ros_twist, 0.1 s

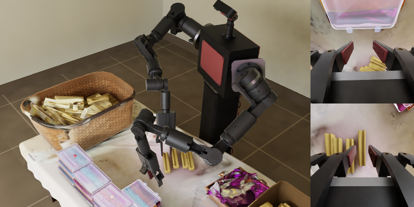R 344 206 73, 9 30 -95, 96 -27 0, 36. L 459 365 73, -24 -9 -97, 36 -93 0, 55. Camera 865 1472 1313, -28 -78 -56, -94 34 0

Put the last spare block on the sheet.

right_twist: {linear: {x: -0.003, y: -0.056, z: 0.092}, angular: {x: 0.00, y: 0.00, z: 0.00}}
right_gripper: {position: 0.037}
left_twist: {linear: {x: 0.000, y: 0.000, z: 0.000}, angular: {x: 0.00, y: 0.00, z: 0.00}}
left_gripper: {position: 0.056}
